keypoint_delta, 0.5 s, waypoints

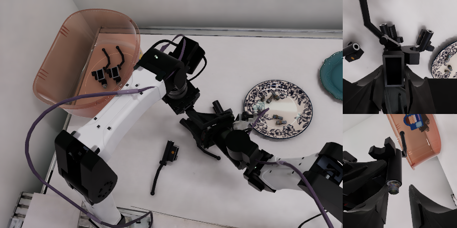R -60 707 311, -57 16 81, -25 90 -35, 30. L -75 692 348, -9 95 31, 81 -11 58, 28. Camera 876, -15 90 42, 99 16 0

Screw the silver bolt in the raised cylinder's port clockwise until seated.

R524497482493497497503510498 L463483506467500493509491529
